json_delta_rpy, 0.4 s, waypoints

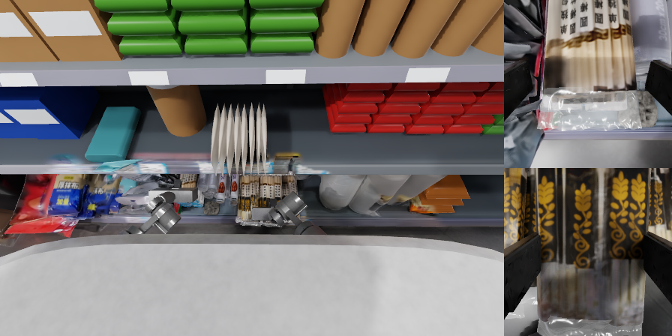R 444 -58 126, 42 -1 -91, 0 -100 1, 68. L 525 330 168, 57 0 -82, 0 -100 0, 88. Base. Camera 62 -1 1122, 52 3 -86, 2 -100 -3

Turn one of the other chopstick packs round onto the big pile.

{"right": {"position": {"x": 1.5, "y": 2.2, "z": -4.2}, "rotation": {"roll": 0.0, "pitch": -0.1, "yaw": 0.1}, "grip": 0.50}, "left": {"position": {"x": 3.5, "y": -0.2, "z": -4.9}, "grip": 0.92}}
